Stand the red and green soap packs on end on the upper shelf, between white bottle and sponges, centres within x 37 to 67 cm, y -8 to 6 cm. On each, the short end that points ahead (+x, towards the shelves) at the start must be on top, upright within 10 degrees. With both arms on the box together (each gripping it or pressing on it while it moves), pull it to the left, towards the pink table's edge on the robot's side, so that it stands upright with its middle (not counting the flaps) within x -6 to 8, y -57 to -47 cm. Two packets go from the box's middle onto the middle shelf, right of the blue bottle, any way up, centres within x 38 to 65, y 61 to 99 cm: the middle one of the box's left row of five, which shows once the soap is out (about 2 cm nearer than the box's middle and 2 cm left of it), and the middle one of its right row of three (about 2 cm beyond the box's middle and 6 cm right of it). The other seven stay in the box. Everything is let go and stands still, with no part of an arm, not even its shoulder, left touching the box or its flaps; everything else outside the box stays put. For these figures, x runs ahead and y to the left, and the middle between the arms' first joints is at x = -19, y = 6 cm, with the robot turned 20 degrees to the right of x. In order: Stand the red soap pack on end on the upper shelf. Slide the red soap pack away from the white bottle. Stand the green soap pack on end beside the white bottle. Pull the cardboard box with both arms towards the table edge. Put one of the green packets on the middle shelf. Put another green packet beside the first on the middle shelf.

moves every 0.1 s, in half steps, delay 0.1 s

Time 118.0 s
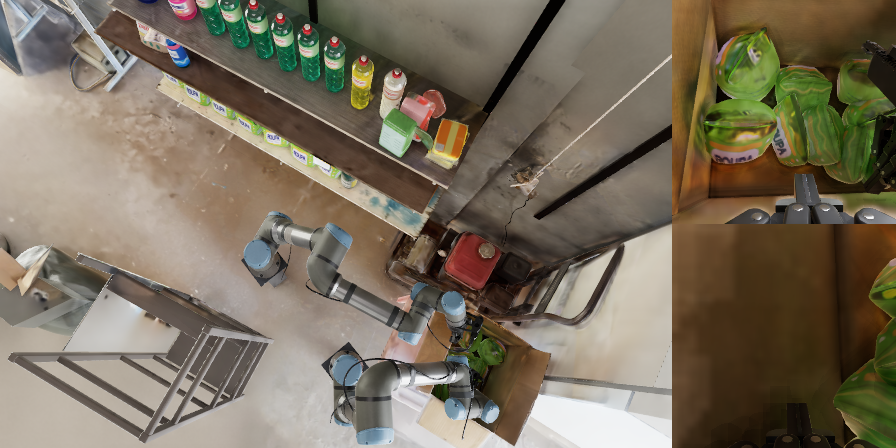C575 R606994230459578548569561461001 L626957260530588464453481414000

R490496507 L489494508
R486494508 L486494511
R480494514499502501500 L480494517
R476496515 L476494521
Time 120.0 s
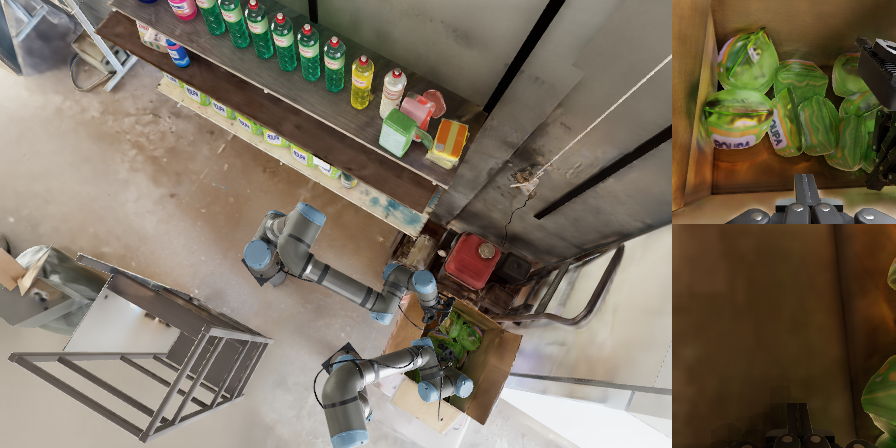C575 R579991249455579542565561454001 L599955279529588463450481415000

R460496525499502504500 L463496531500502500500
R462496527497502503500 L464498529
R463496525496502504500 L463498531
R463496525 L463498531
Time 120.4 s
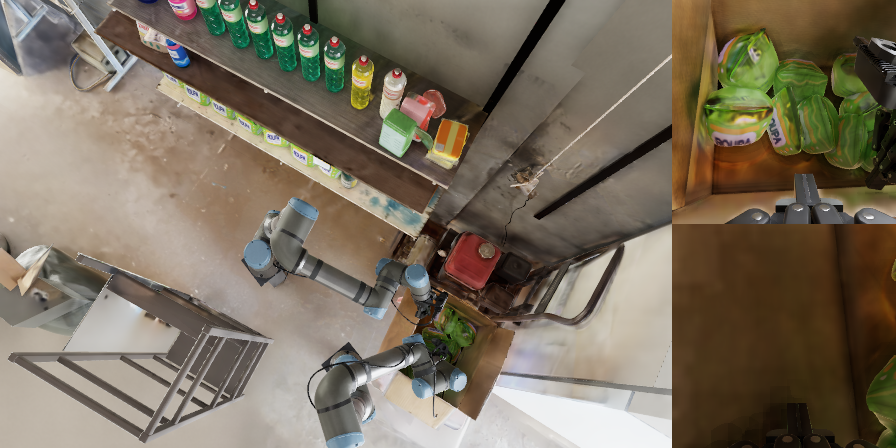C575 R573990254454579541563561452001 L592954283529588463449481416000

R469496520 L470496527
R473496515499500501500 L477498522
R486498508 L489498514
R491500503 L493498510
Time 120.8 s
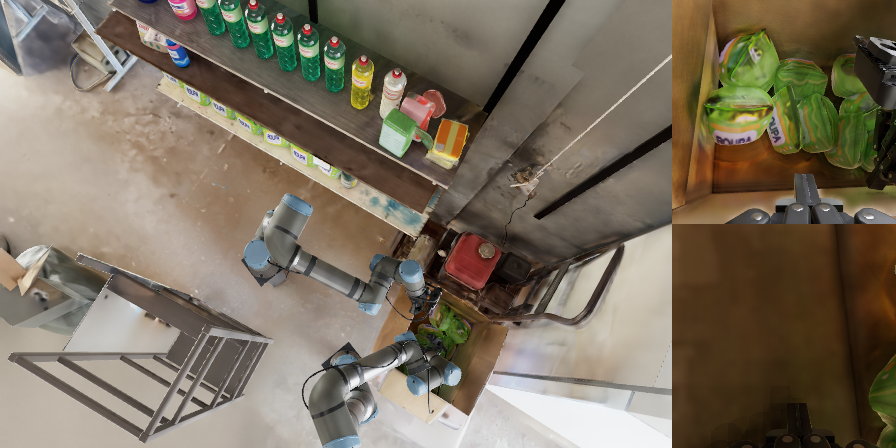C575 R568989257454579540562561451001 L588954287529588463449481416000

L497498506
L499498504
L499500504
L499500504
L499500504
L499500504
R513476490 L514476497500500500540
R528452480 L530452488500500500540
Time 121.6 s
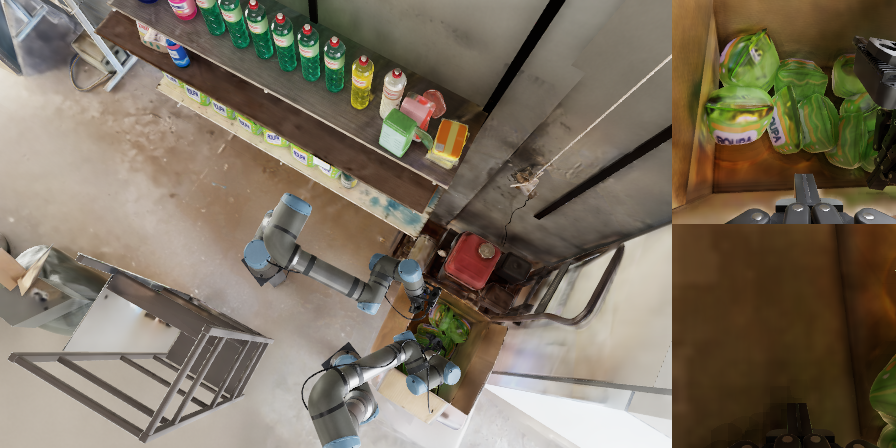C575 R568989257453579540562561451001 L588953287529588463449481416000

R544402474499500499500 L540428481500496500540
R546372472497500494500 L534426478500492503540
R541342476496500490500 L521446476501476510540
R533338479496500487500 L513472473504462516540
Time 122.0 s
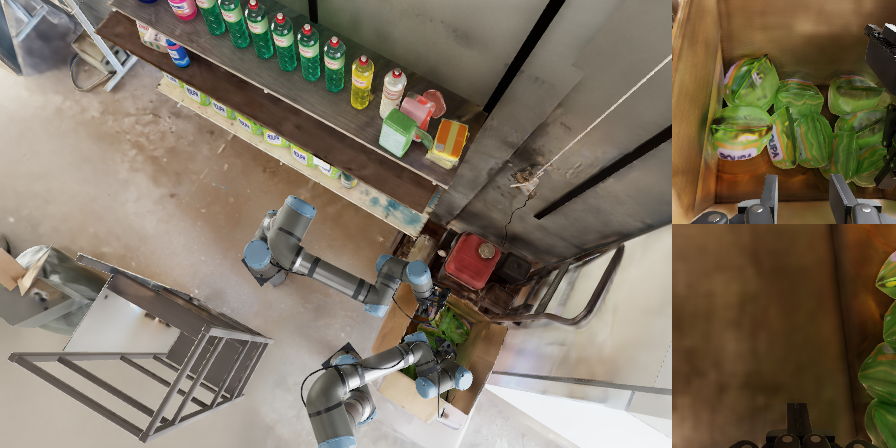C575 R576967252455581539564559450001 L595941283529589465454480413050

R527336479496502487500 L505498470508442523537
R527336473497502486500 L503504466508434526525
R530344454494502483500 L500510466507428527513
R533350434493502482500 L500512466507430527500
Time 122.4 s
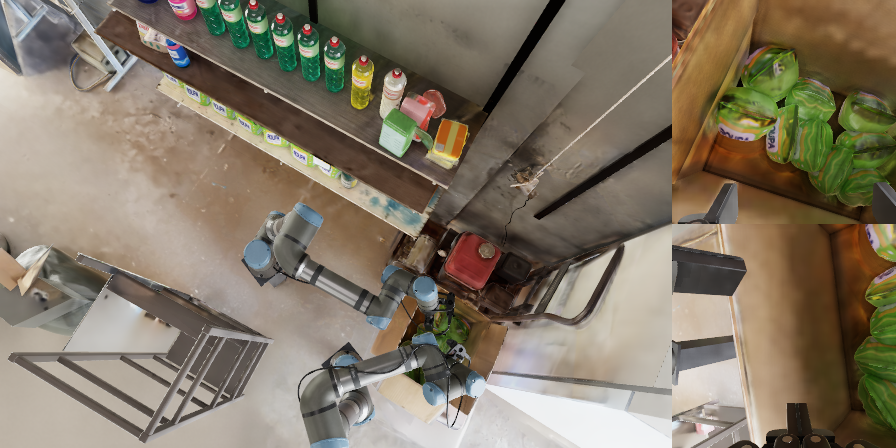C575 R582938248463585537568552449001 L595941277525595480494481402087

R536370403490504479500 L503520466505430526500
R536384386490504479500 L505528465504430524500
R537404366490506476500 L506544463501428521500
R537412360490506476500 L507552462501426518500
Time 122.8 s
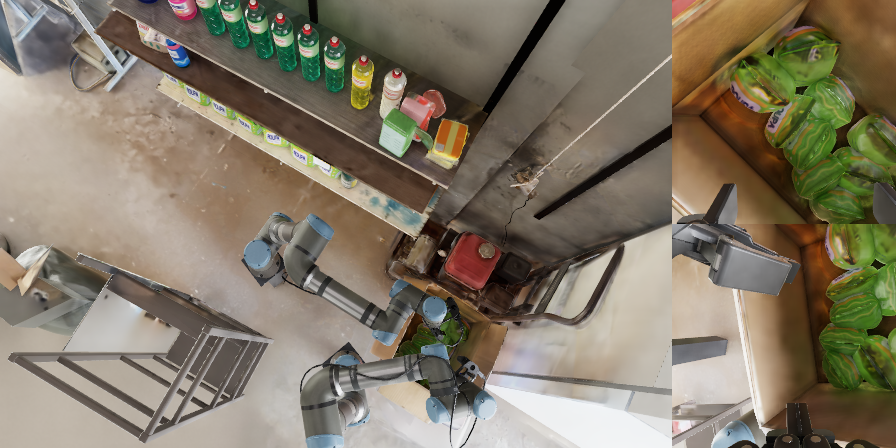C575 R588915229476591532573539444001 L596946271516598492540486409087

R535420353490506476500 L509562460498426516500
R537420355489504477500 L509566460498426516500
R531430369490504479500 L509572460496428516500
R529436384490504482500 L509574460498428516500
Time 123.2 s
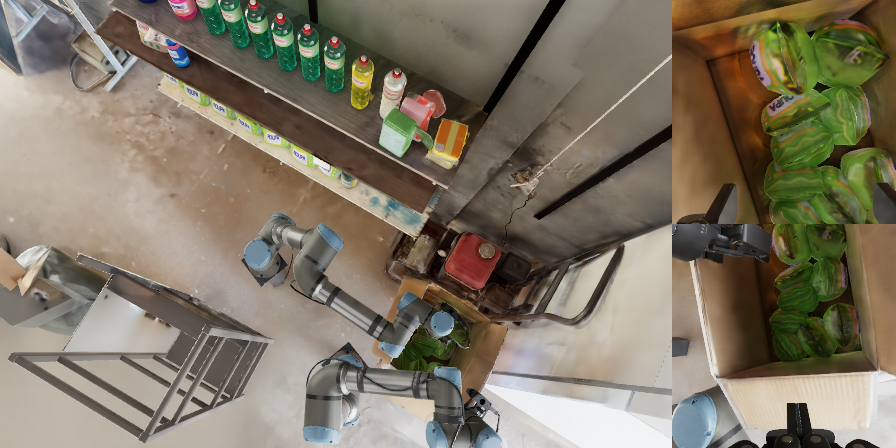C575 R595901203491596527576524440001 L598958264509600497578491438087

R518456418493504487500 L505598462500440514500
R515466441496504490500 L502618462503452514500
R504486473 L497632469503474511500
R503494486 L496630473504488510500
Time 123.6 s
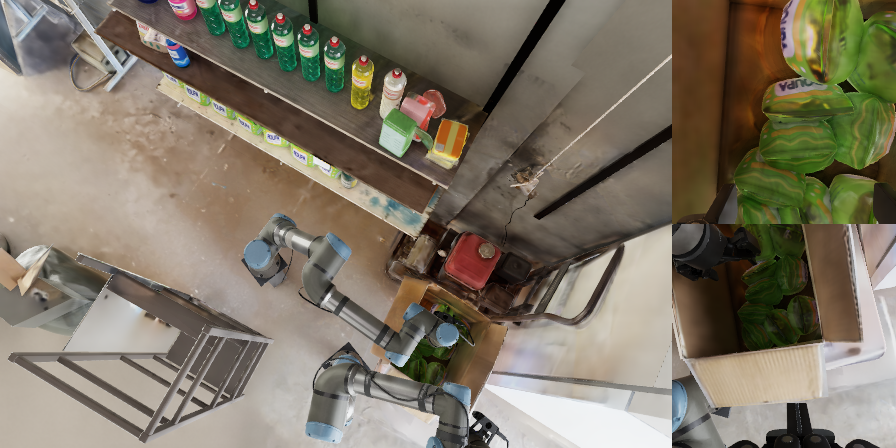C575 R598894191498597524576517437001 L598977257501600499594499466087

L494602483504498507500
L496576487503500506500
L497536494
L499518499
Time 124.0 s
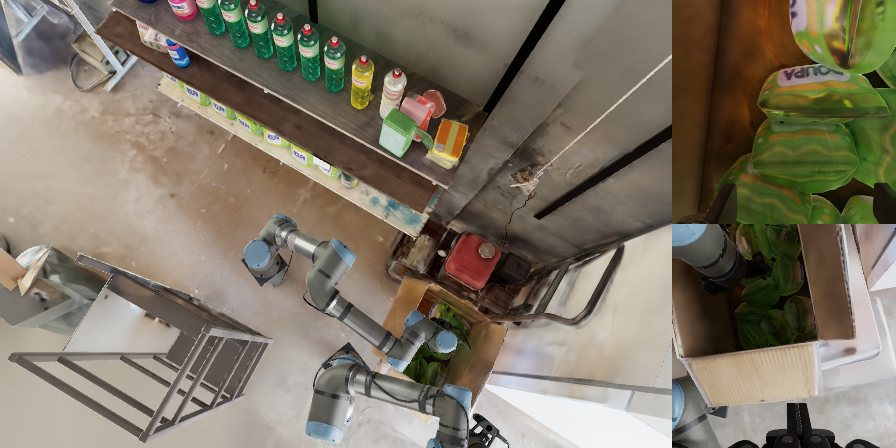C575 R598894190499597524576517437001 L598992255497600501594503467087

hold
hold
L501526496
L504550493
L503554494
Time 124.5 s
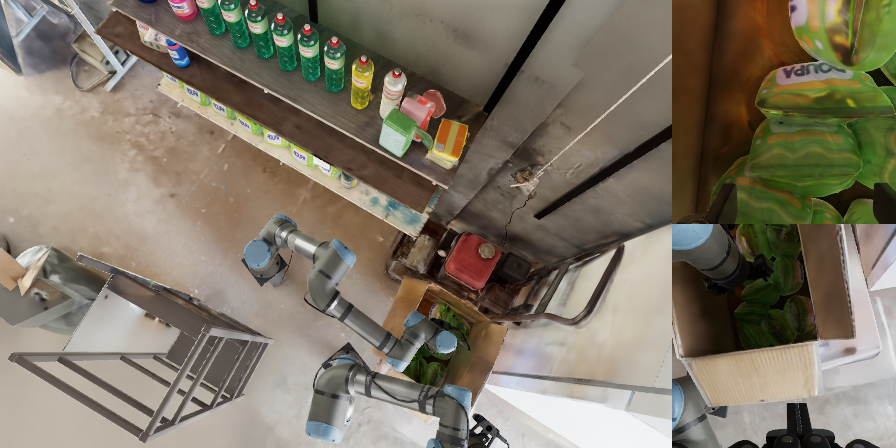C575 R598894190499597524576517437001 L598996254497600501594503467087

L500540497
L499528499
L499528499
L499526499
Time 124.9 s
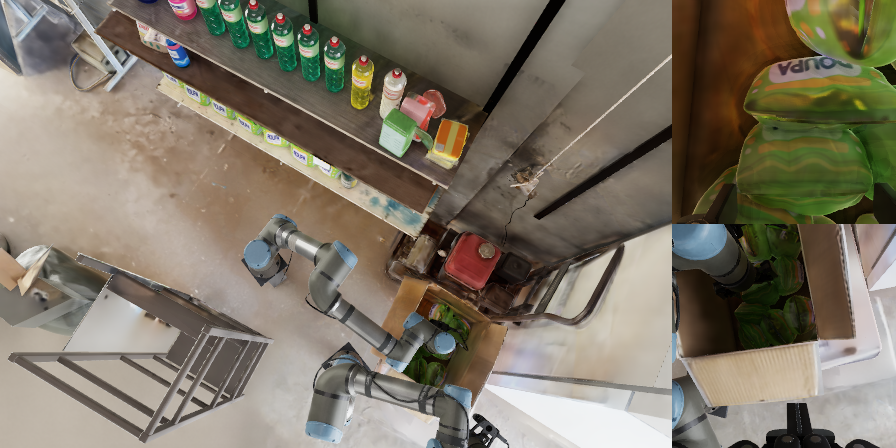C575 R598894190499597524576517437001 L598999254497600501594503467087

L497526500
L497524500
L497524500
L500516500
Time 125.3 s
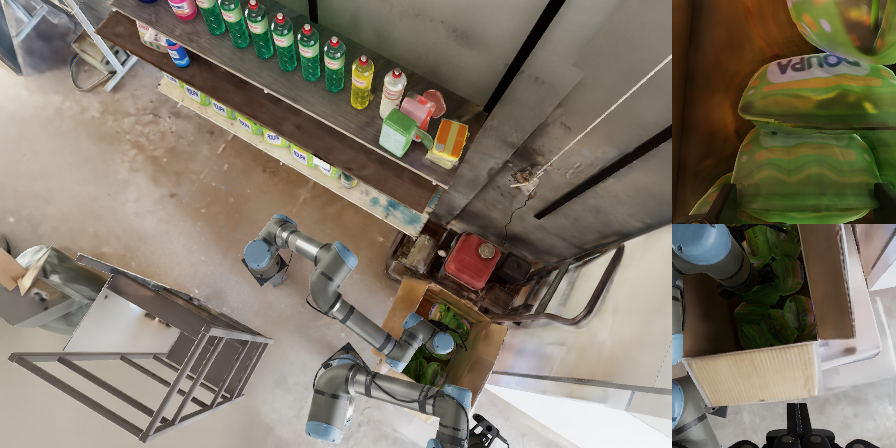C575 R598894190499597524576517437001 L598999254497600501594503467087

L499510501
L499504501
hold
hold
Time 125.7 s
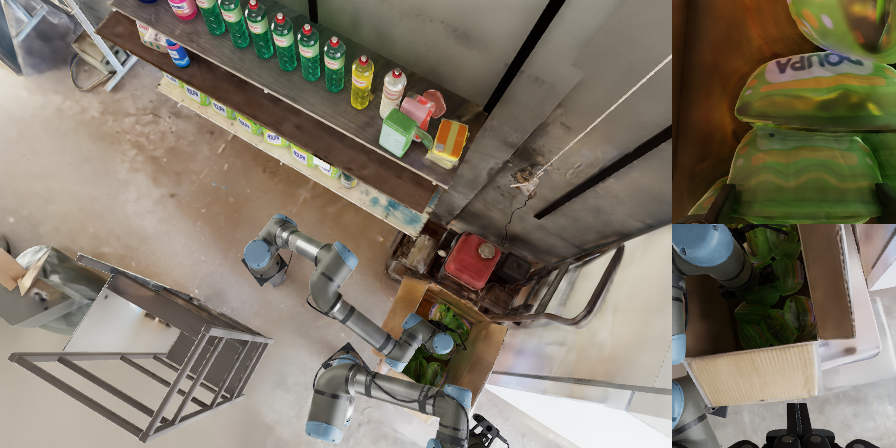C575 R598894190499597524576517437001 L598999254497600501594503467087

L499502501501500501472
L499502501501500501472
L500502500500500500473
L500502500500500500478
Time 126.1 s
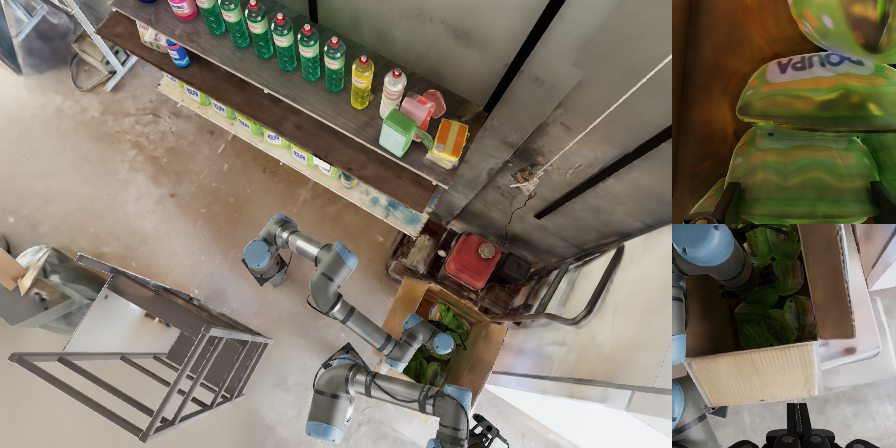C575 R598894190499597524576517437001 L598999254497600501594504467081

L500502500500500500479
L500498500500500500479
L499470501
L499440501497500497490
